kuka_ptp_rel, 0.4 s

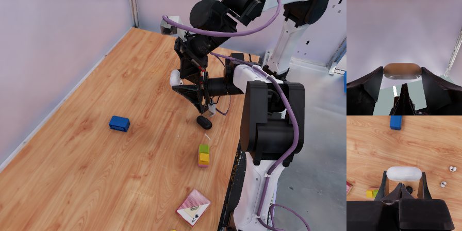R joints 50 92 94 -54 22 28, 288 -35 249, 66 20 -73, 27 -96 -3, 0. L joints -71 117 88 -44 -75 110, 299 -35 213, 94 25 -25, -24 97 4, 68. Camera 128 441 700, 22 -57 -79, -93 -37 0

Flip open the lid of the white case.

R: PTP_REL {A1 -0.14, A2 0.18, A3 0.11, A4 0.13, A5 -0.10, A6 -0.13}
L: GRIP(51.7)
